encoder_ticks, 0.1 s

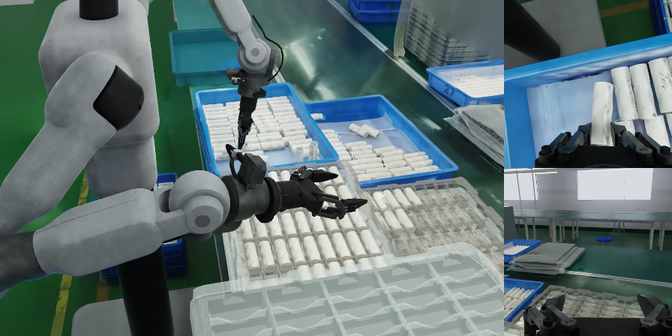R joints 68 -56 -102 137 52 -25 -15, 418 -334 380, 94 25 -23, 26 -97 0, 89. L joints 120 49 -52 -112 28 -37 26, 320 241 136, -20 -5 -98, 20 98 -9, 25. Camera 85 -1005 926, 18 80 -57, 98 -21 0
2818,1412,892,3610,2644,1766,1872,89,3411,2610,1460,774,2371,1622,2344,25

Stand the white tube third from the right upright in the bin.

2818,1412,892,3610,2644,1766,1872,89,3365,2530,1473,716,2494,1656,2304,15
